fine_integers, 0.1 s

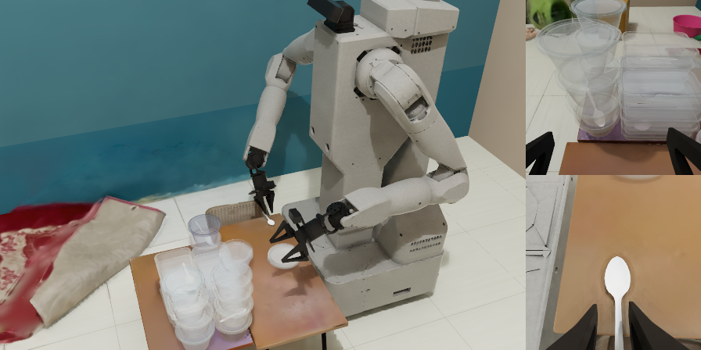R 270 -144 34, -4 70 -71, 100 5 -1, 25. L 406 319 263, 93 3 -37, 2 -100 -1, 89. Camera 881 1503 1408, -28 -78 -56, -94 34 0
27043,-14444,3450,-17172,-17969,-6888,2490,40639,31880,26273,-25790,-223,-17574,8898

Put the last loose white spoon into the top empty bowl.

27234,-14509,3336,-17180,-18044,-7046,2520,40651,31854,26278,-25790,-211,-17600,8898
